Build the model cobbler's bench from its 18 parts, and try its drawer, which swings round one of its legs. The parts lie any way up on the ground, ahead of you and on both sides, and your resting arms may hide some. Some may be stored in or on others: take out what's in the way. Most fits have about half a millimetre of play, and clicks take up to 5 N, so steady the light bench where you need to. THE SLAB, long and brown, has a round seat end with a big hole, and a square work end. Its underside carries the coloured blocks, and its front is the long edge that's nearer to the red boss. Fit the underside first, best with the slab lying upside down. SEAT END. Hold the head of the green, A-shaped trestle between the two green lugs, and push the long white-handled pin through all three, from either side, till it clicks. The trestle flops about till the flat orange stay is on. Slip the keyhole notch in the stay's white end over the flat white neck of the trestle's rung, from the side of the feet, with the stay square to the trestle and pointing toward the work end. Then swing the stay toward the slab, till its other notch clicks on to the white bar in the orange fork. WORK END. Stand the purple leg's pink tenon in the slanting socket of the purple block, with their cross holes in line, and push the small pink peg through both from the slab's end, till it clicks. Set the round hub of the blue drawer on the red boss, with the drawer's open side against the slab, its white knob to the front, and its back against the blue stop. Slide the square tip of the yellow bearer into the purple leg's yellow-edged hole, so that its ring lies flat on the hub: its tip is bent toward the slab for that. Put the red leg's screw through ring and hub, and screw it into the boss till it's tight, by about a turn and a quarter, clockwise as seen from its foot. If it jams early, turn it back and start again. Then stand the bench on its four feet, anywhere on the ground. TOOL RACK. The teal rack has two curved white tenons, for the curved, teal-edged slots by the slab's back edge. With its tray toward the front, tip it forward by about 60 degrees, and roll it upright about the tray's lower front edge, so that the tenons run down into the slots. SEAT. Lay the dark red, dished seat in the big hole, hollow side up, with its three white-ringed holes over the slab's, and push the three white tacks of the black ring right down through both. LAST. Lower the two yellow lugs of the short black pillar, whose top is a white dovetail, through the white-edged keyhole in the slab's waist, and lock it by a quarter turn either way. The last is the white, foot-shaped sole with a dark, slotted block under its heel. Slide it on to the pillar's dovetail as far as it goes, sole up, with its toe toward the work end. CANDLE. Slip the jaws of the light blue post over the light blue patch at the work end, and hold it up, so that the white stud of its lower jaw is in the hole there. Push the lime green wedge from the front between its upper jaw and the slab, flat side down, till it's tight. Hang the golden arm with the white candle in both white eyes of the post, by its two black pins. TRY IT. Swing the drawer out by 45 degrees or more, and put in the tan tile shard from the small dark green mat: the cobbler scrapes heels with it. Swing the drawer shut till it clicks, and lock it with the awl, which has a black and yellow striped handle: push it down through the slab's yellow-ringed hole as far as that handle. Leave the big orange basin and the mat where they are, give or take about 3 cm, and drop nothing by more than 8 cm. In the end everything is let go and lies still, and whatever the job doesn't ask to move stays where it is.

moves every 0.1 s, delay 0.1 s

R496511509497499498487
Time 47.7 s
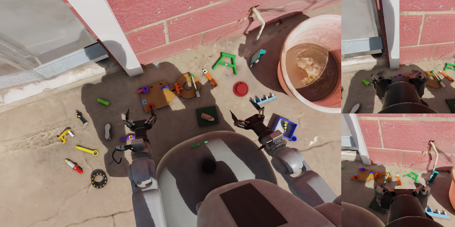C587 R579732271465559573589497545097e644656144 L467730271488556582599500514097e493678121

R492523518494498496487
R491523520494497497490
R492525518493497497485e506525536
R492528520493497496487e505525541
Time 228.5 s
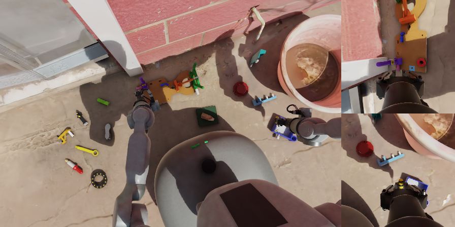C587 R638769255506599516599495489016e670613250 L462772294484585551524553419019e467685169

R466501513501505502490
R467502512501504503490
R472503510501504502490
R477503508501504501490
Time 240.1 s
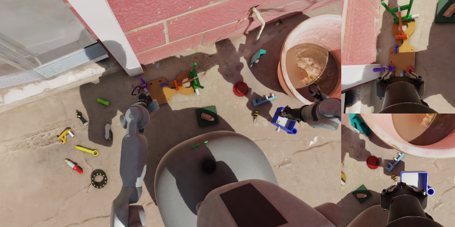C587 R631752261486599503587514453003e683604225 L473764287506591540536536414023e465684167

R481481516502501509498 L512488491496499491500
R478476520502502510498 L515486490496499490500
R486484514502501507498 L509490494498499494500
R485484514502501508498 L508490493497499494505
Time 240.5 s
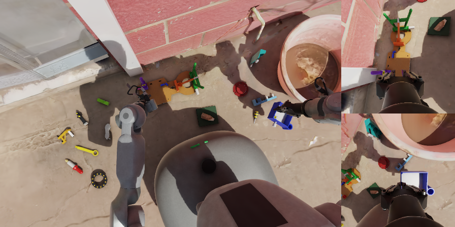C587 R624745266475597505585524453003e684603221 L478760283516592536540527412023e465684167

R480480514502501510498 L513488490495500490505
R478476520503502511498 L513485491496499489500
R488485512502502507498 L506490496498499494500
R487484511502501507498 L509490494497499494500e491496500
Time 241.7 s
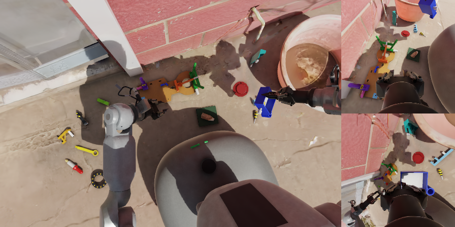C587 R598720280434573517560565454003e686601216 L498744270554582519546490412032e457680167

R480483503502501512498 L516486488494499489506e488493499
R474479502503502516498 L523482485493499485506e485491498
R471478498503502518498 L522482483492499485506
R473481495503501518498 L524482482492499484500
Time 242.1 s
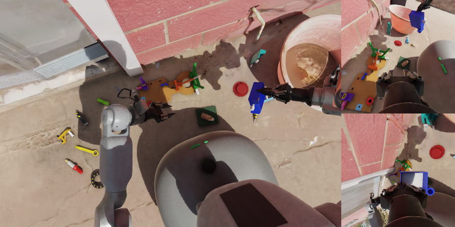C587 R588710283420556522543579457003e685602218 L506737265569571513543473414037e454679166

R475483491503501518498 L525481482492499484505e493496495
R475485489503502518498 L525481483492499484500e490494494
R476487485502502518498 L523483482492499485505
R476488482502501518498 L524481482492499484500
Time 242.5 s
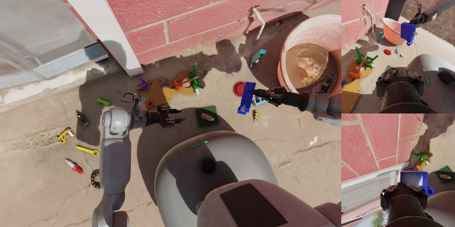C587 R577700280408530527518590461003e684604224 L517728258584554507536454419042e452678164

R486496487501500510498 L514490489495499490500e492495496
R486498484501500510498 L514489490495499490500e488493496
R483491482503501515498 L519485484493500487500
R486498482501499510498 L515491488495500491500
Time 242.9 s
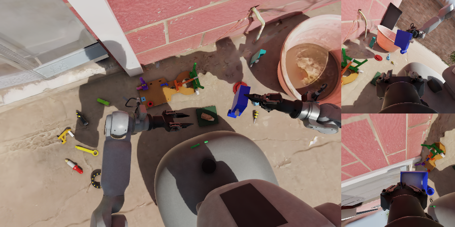C587 R570695275405510530499594465003e680609232 L525721253592538504527442423044e451677162

R487499483501500509498e491520513 L514492490496499492505e494496496
R488496484502502512498e490525513 L515487490495499490505e491494496
R485496481502500512498 L515490486495501491500
R491498491502500506498 L508495493497500495500
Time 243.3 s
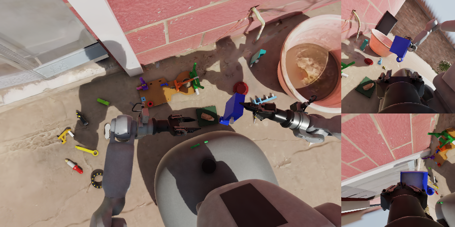C587 R565693268405493531483593468003e676617239 L531716248597525503519433428049e450676160

R494500491501500504498 L507496494497500495500e491494500
R495499490501501506498 L508494494497500494500e487491501
R493500488501500506498 L507498493497500496500
R494501490500499504498 L506497495498500497500
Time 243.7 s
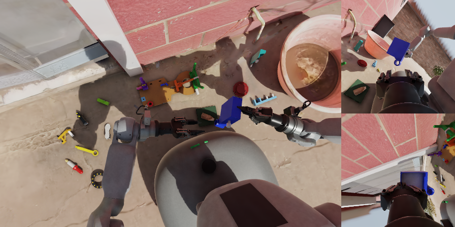C587 R562692264406485531475592470003e673623242 L535713246599517502513429431049e448675160

R495500493500500504498 L505496496498500497500e490493501
R496500493501500504498e498512497 L506495496498500497500e487491503
R496501492501500503498e499513495 L504498495499500498500
R496499496501501503498 L505497495499500497500
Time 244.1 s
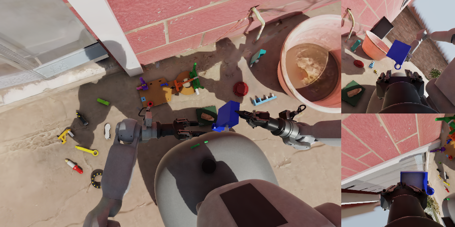C587 R560692260407479531470591471003e672628243 L537711245599512502510427432049e445672160

R496499497501501503498 L504498496e490492504
R498500498 L502499498e489492506
L499502498
hold
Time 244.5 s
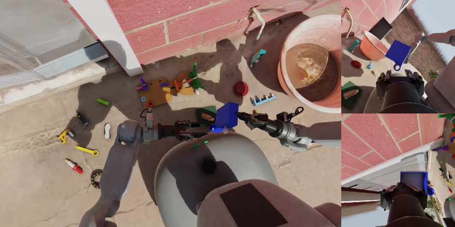C587 R559691259408476531467590472003e671630243 L538711244599510502509426433049e443671162

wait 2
L506500503499505500500
L512500505498509500500
L510500506499506500500
L508503502e491492516
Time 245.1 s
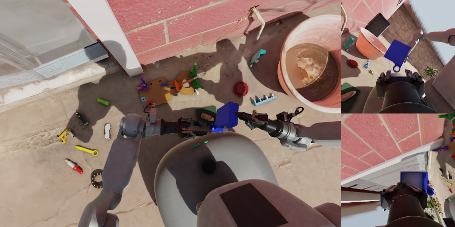C587 R560691260408476531467590472003e671630243 L541710245599510495504426433049e444672167

L508503499e488490512
L507503497
L508501498
L507500499
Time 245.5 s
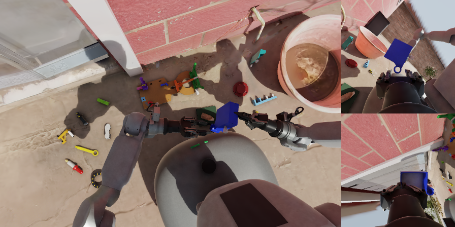C587 R560691260408476531467590472003e671630243 L544711245599510494504425434049e441670171

L508500499e495495509
L508501498e493493510
L505502498
L503500498500501500460
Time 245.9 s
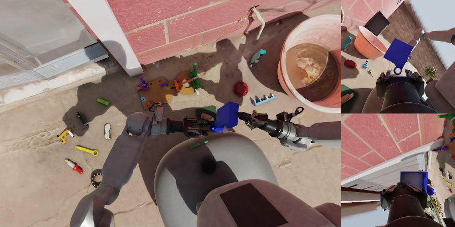C587 R560691260408476531467590472003e671630243 L547712245599510494504425434049e440668173

L501499500500501500460
L500499500500500500462
L501499500500500499470
L501499499500500499470
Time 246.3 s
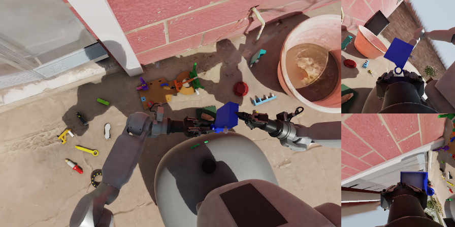C587 R560691260408476531467590472003e671630243 L547712245599510494504425434031e440668173

L501499500500500500470
hold
hold
hold
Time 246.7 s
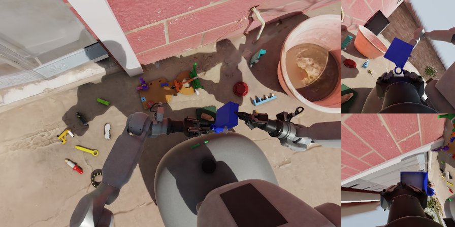C587 R560691260408476531467590472003e671630243 L547712245599511494504425434031e440668173

hold
R500501500500500500514
R500501500500500500512
R500500499500499500510
L499502501
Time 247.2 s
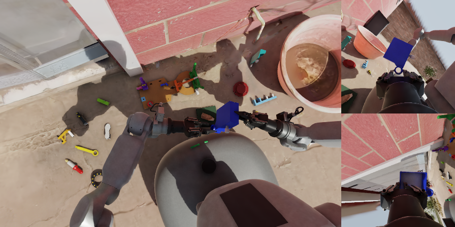C587 R559692259408476531467590472013e671630243 L547711244599510494503425434030e440668173

L499502500
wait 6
R514504495
R527507491
R530511490
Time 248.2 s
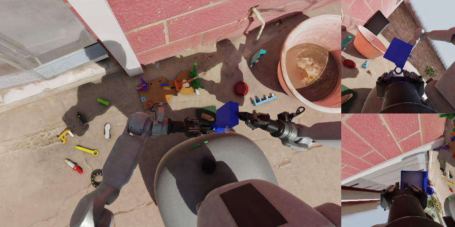C587 R563691258408475531466590472014e672630242 L547711244599510494504425434030e440668174

R507510494498499495500e509495488 L486499507500501505490e487486509
R486509496497497492500e509492489 L472497513500501510490e478477513
R477501500498496492500 L465494517501501513490
R485498501499497496500 L482495508501501507490
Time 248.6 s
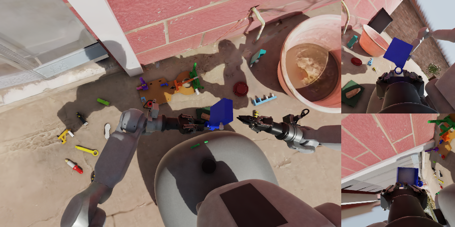C587 R564697255405485528476592468014e674627239 L539711248598520494511426434030e435663176

R484501500498497496500 L482499508501502508490
R478509498497496492500 L474504511501502512490e484477513
R475506498497496492500 L469501516502501513490e481473514
R475509498497496492500 L470506512502501513490
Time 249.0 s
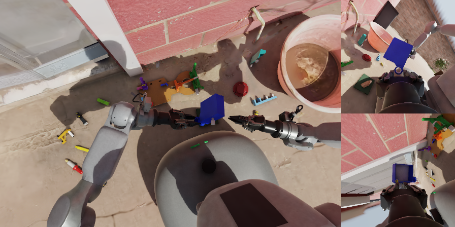C587 R557700255403496523487592464014e675625239 L529712253594534493520429433030e429655180

R473513497496495491500 L471511511502501514490
R475512497497495492500 L474510512502501513490
R474513497497495493500 L475511512503501513490e491481511
R472519497497495492500 L473516512503501514490e490479511
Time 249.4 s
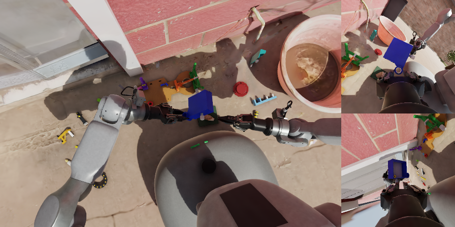C587 R548707255402510517503591459014e674625241 L518716258586551493533436430030e425649183

R474516497497495493500e493513505 L475515510502501512490
R474517497497495493500e492514504 L476517510503500512490
R474521498497496492500 L473521511504500514490
R475519498498496494500 L476519510503500512490e495487508
